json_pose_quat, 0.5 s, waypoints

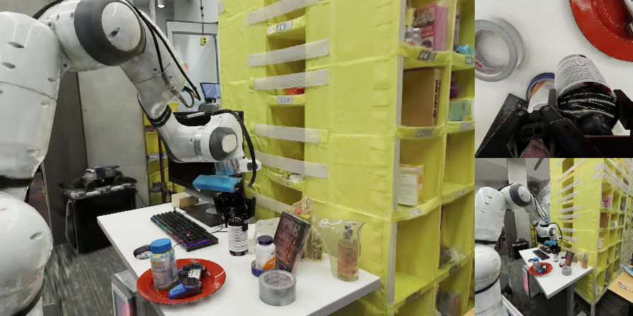R 604 -13 165, 6 -3 -100, 8 100 -3, 59. Camera -164 -509 503, 84 53 -14, 53 -85 -4
{"arm": {"position": [0.604, -0.013, 0.165], "rotation": [0.031, 0.040, 0.999, -0.016], "gripper": 0.059}}

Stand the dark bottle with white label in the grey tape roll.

{"arm": {"position": [0.572, -0.154, 0.159], "rotation": [0.040, 0.133, 0.990, -0.005], "gripper": 0.020}}
